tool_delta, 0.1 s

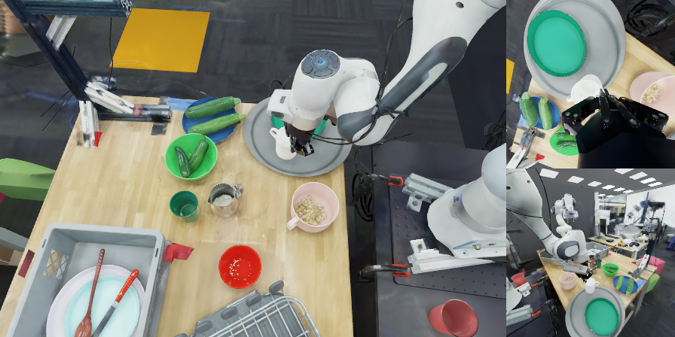R 114 792 466, -3 100 5, 42 6 -90, 4. Camera 909, 0 89 45, 100 0 0

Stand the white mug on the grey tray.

R495492506500500500496
